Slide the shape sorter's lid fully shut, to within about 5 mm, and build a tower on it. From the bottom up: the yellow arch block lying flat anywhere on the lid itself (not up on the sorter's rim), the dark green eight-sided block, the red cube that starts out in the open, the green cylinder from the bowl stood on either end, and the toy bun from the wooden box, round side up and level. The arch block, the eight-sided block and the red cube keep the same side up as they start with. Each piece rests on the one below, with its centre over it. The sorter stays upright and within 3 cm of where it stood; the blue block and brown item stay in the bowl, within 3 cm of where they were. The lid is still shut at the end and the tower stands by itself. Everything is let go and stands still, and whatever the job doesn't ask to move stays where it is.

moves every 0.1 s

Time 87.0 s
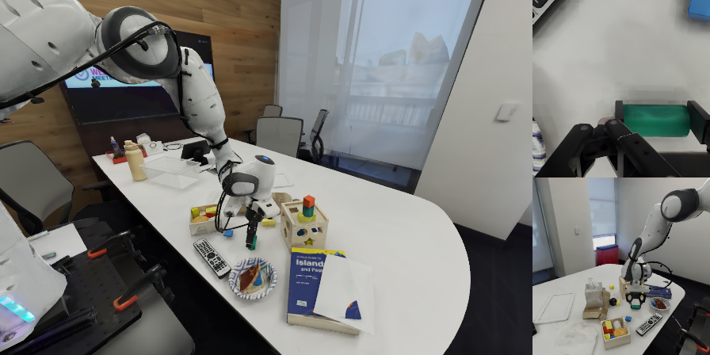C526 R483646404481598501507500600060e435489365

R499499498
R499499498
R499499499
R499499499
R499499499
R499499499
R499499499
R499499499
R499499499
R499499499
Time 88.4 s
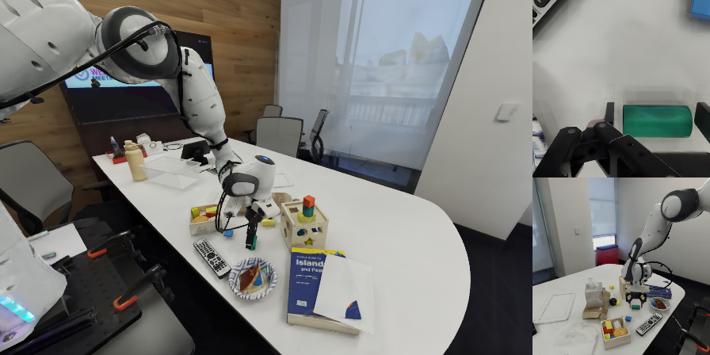C526 R483646403481598501507501600076e435489365

hold
R499498501
R499498501
R499498501
R500498501
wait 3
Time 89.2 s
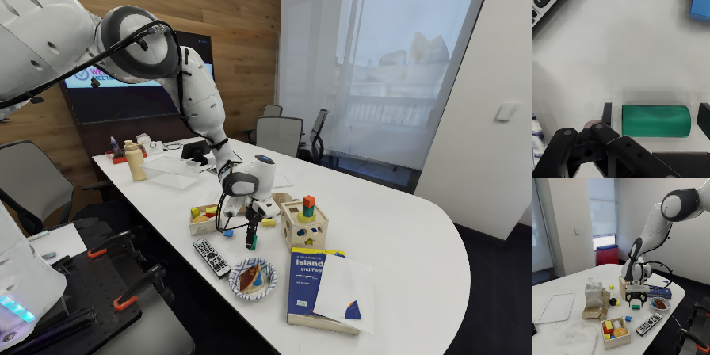C526 R483646403481598501507501600078e435489364

R499489500
R499479499
R499473499500498501480
R498470499499496502480
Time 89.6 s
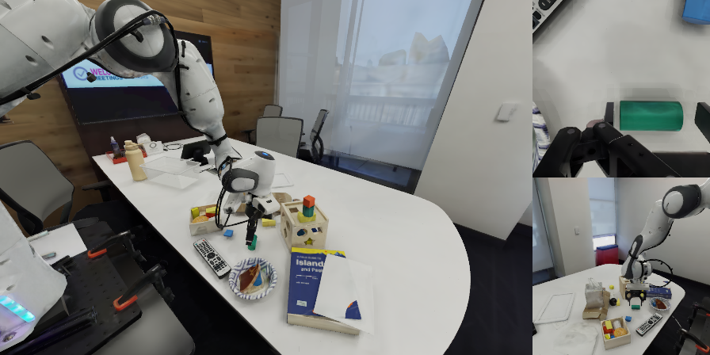C526 R483641404481598501506500600070e434486364

R498476498497489503483
R499484497496482504492
R501491498495477505500
R503495500494475506500
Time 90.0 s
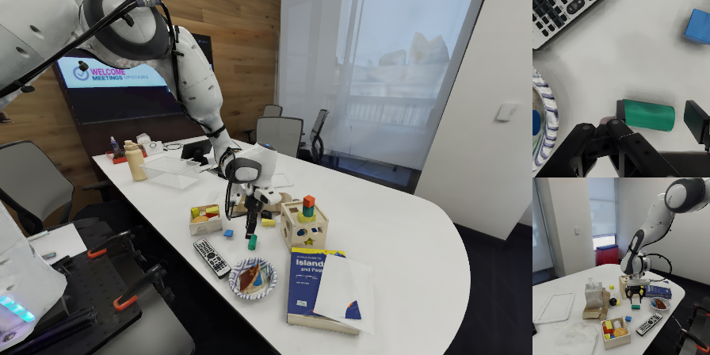C526 R481635403477597495490503599057e433482363

R506498504494474506500
R508499506494473505500
R510503507494472505500
R510506507494472505500
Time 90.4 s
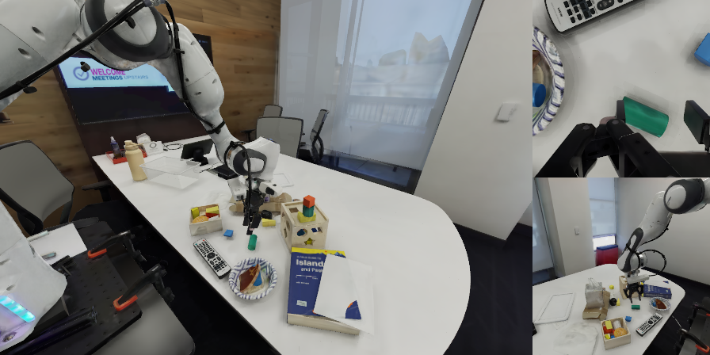C526 R481631403474595484464506593057e432483364

R511508508494472506500
R511508508494472506500
R512508509494472505500
R512508510494472505500
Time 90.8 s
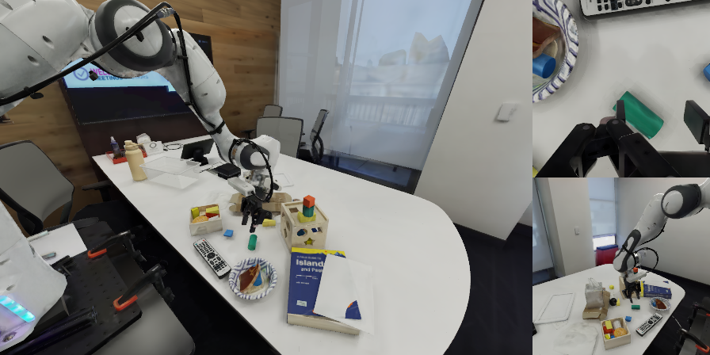C526 R482630404474592472440508580057e432487366

R511508510494472505500
R510508511494472506500
R510508511494473506500
R510508511494473506500
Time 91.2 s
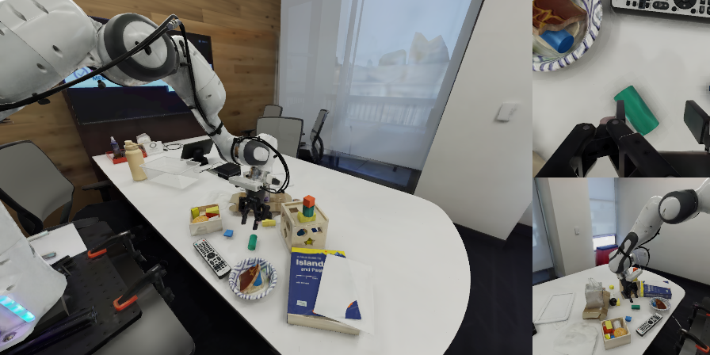C526 R483629405478589460421508561057e431491369

R510508512494472506500
R509509512494472506500
R508509513494472506500
R507510513495472507500
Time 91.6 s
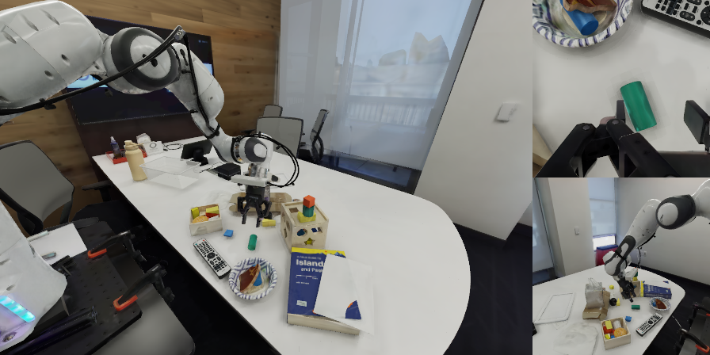C526 R484629406486586450407506537057e430495372

R507511513495473507500
R506512512495474506500
R506515509496479505500
R504518507496484504500
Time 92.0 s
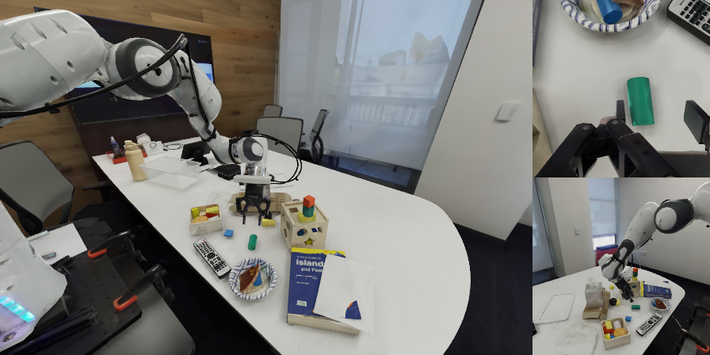C526 R485630408494583444401502514057e428498374

R503519505497490503500
R503520504498494502500
R503520504499496501500
R503519504500497501500
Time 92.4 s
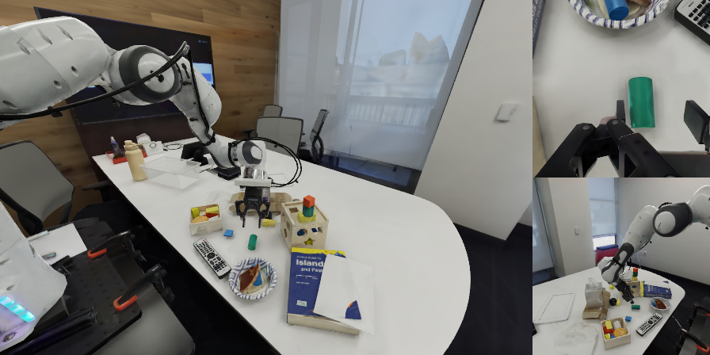C526 R485633407495582442400500509057e428501375

R503518504
R504516505
R505514506
R505513507
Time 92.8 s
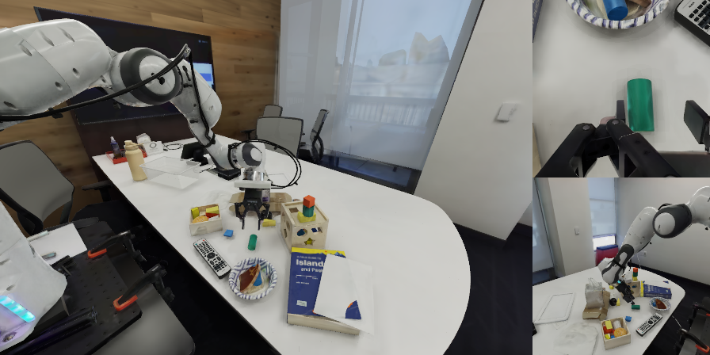C526 R485634406495581442400500508057e428502375

R506512508
R506512508
R505511507
R504509505
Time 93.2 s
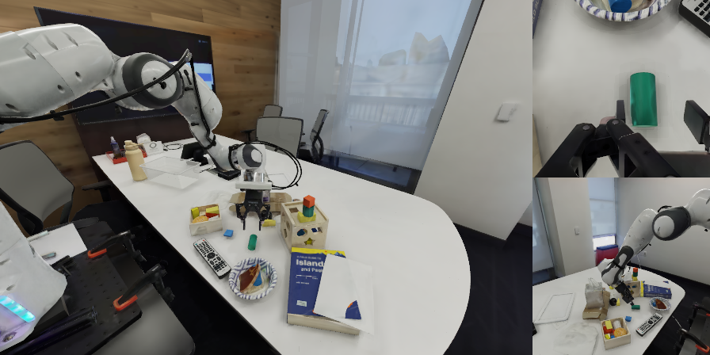C526 R486636407496582442400500507057e429504375

R502505503
R501501502
R501499501
R500497500
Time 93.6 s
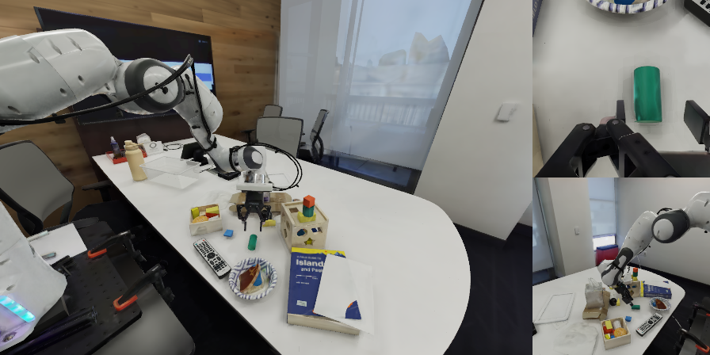C526 R486637408496582443400500506057e429506376

R499498499
R497498499
R497498499
R497498499
R497498499
R497498499
R497498499
R497498499
R497498499
R497498498
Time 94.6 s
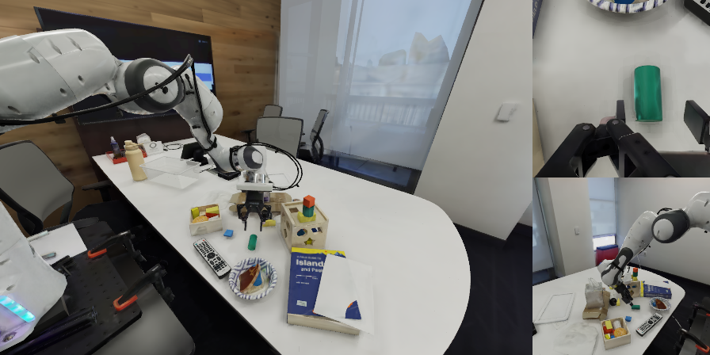C526 R486637408496582443400500507057e429506376

R498498498
R498498498
R499498498
R500498499
hold
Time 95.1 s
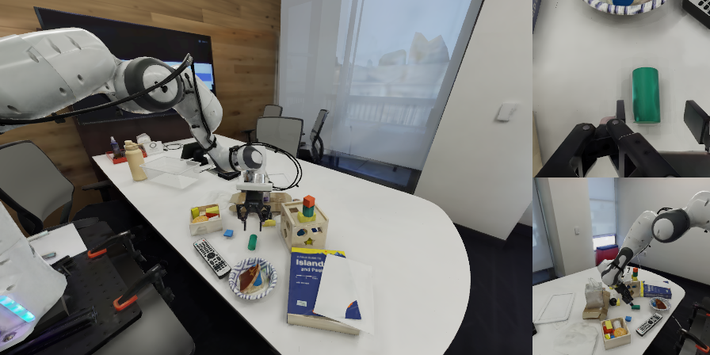C526 R486637408496582443400500507057e429505376

hold
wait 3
R501508498
R502514497
R502515497
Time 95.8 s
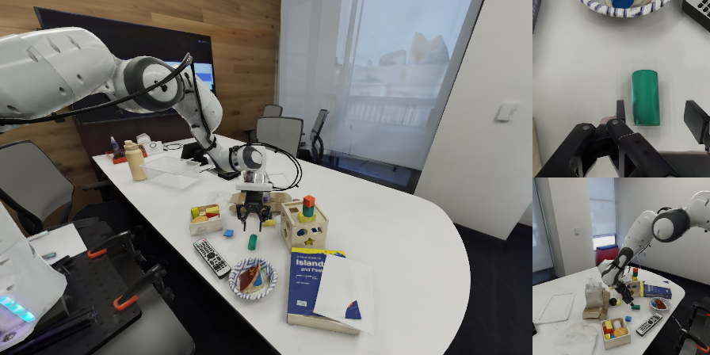C526 R486637407496582442400499507057e429505376

R502519498
R503521498
R503522499
R504520501
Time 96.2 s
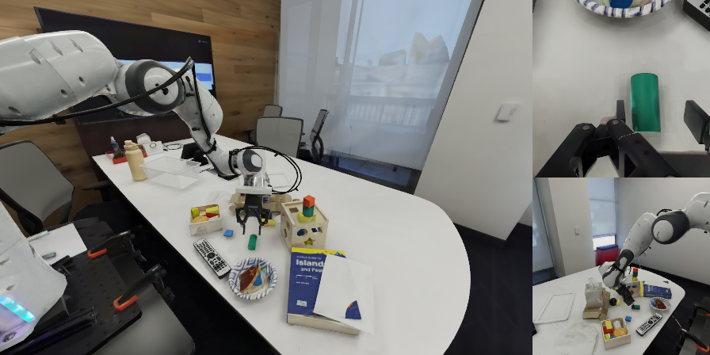C526 R485640405495581441400499507057e429507376

R504519501
R504518501
R504518501
R504518500
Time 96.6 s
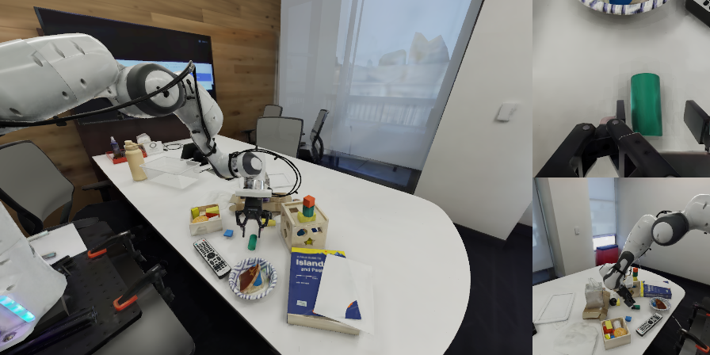C526 R485643404495581441400499506057e429508376

R504516501
R504514502
R504512503
R504511504
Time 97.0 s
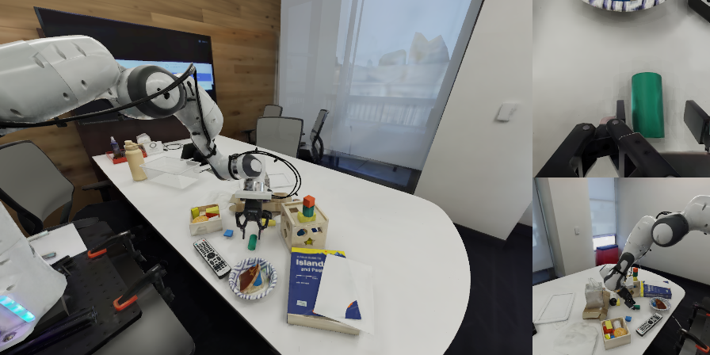C526 R485644404496581442400499506057e429509376

R504510503
R503507503
R503504503
R502502503
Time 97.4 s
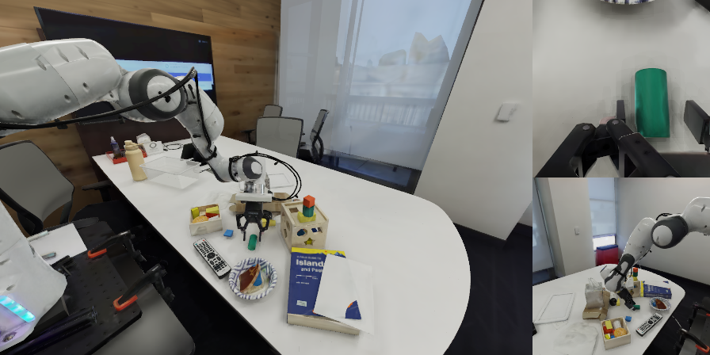C526 R486646404496582443400500506057e429510376

R501500503
R500500502
hold
R498499500
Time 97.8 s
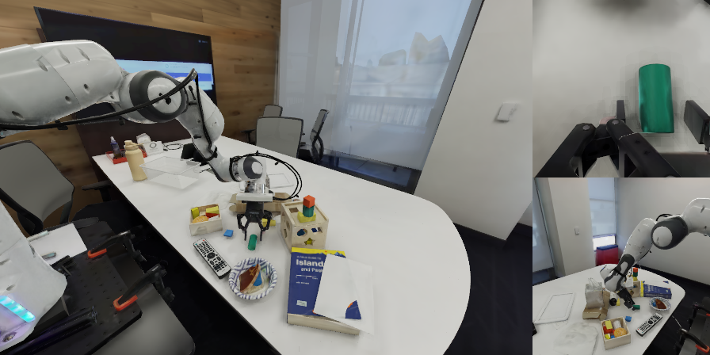C526 R486647405496582443400500506057e429511376

R497499499
R498499499
R498499499
R499499498
R499498498
R499498498
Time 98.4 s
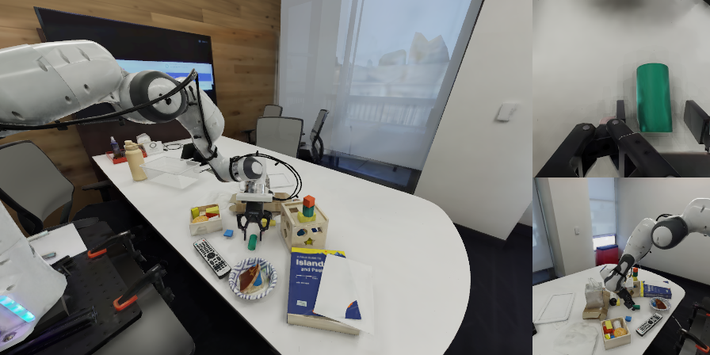C526 R486647405496582443400500507057e430511376

R499499499
hold
hold
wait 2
R501499500499500500460
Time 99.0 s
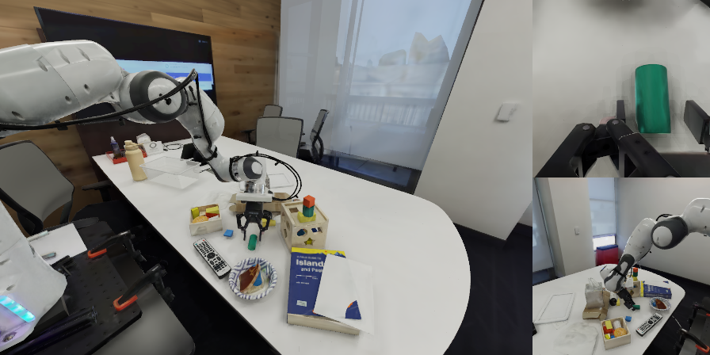C526 R486647405496582443400499507056e430511376

R501499500499500500460
R501499500500500499460
R501500501500500499460
R501500500500499499463
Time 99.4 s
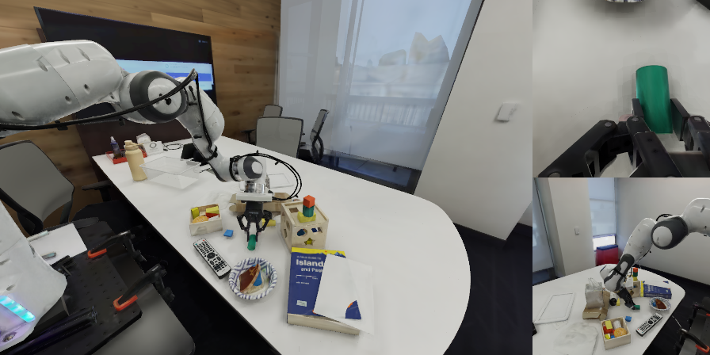C526 R486646405495582442400500507030e430511376

R501500500500499500470
R501500500500499500470
R501500500500499500470
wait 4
R500490501
R500480501
R501467501505499500490
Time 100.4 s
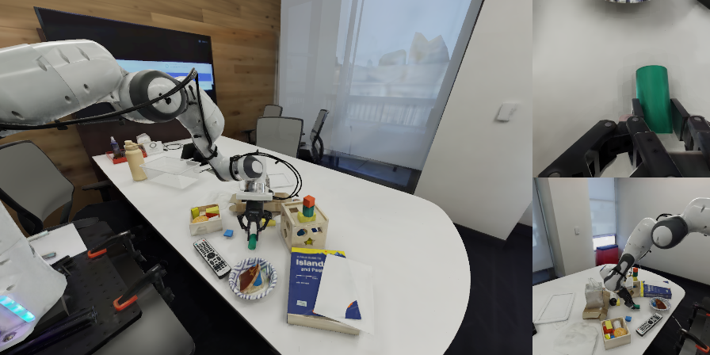C526 R486645405496582443400500507030e430509375

R500457500510499500490
R501446497518499500490
R500439492523499501490
R500435487527499502490
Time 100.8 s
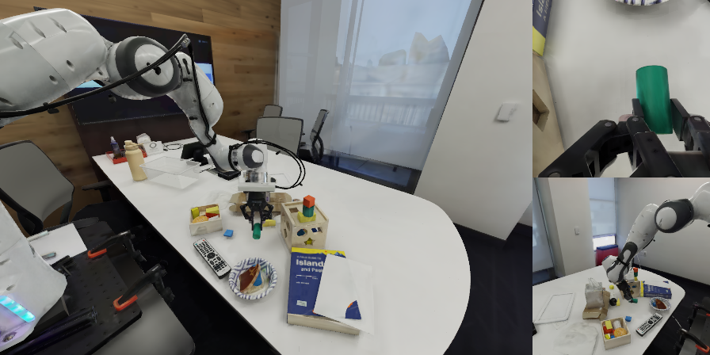C526 R491634409500590456400503505030e430495371

R499433484528500503490
R499434484529500503490
R500436485529499503490
R503439486530499502490
